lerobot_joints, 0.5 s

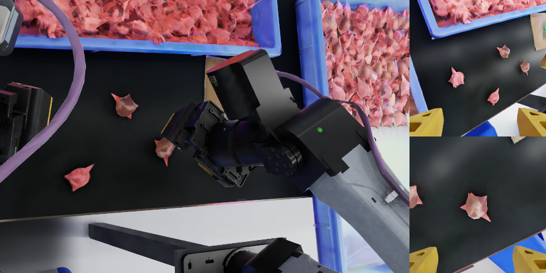R joints 29 79 51 -60 -2 66, 194 -115 92, 2 5 -100, -59 -80 -6, 54. L joints 1 66 59 -63 33 7, 236 146 200, 29 -54 -79, -27 -84 47, 53. Camera 158 209 708, 7 -49 -87, -4 -87 49
{"right_j1.pos": 28.9, "right_j2.pos": 79.1, "right_j3.pos": 51.5, "right_j4.pos": -59.7, "right_j5.pos": -2.0, "right_j6.pos": 65.6, "right_grip.pos": 58, "left_j1.pos": 1.2, "left_j2.pos": 66.1, "left_j3.pos": 58.8, "left_j4.pos": -63.2, "left_j5.pos": 32.8, "left_j6.pos": 6.6, "left_grip.pos": 57}

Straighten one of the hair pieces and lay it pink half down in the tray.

{"right_j1.pos": 30.4, "right_j2.pos": 82.6, "right_j3.pos": 47.5, "right_j4.pos": -51.8, "right_j5.pos": 0.0, "right_j6.pos": 75.3, "right_grip.pos": 40, "left_j1.pos": 0.8, "left_j2.pos": 65.1, "left_j3.pos": 58.5, "left_j4.pos": -62.9, "left_j5.pos": 35.2, "left_j6.pos": 6.0, "left_grip.pos": 40}
